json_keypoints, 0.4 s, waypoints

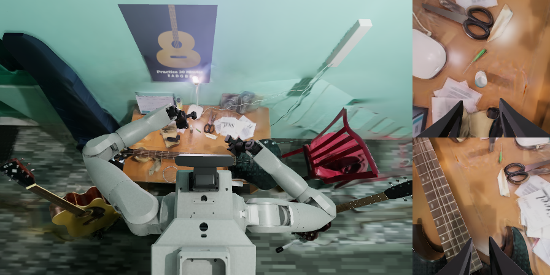R 405 -157 161, 26 51 -82, 89 -46 0, 21. L 567 114 136, 5 -34 -94, -98 -18 1, 45. Camera -29 4 1445, 36 -1 -93, 1 -100 2
{"right": {"points": [374.0, -218.3, 259.1, 386.9, -147.7, 160.7, 423.7, -166.7, 160.6]}, "left": {"points": [560.9, 155.2, 248.8, 535.0, 108.3, 136.6, 599.1, 120.0, 135.9]}}

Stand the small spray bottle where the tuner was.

{"right": {"points": [372.2, -215.2, 258.1, 384.9, -144.2, 159.9, 422.4, -163.4, 159.9]}, "left": {"points": [569.3, 141.6, 200.4, 543.5, 95.3, 87.7, 608.8, 107.7, 87.2]}}
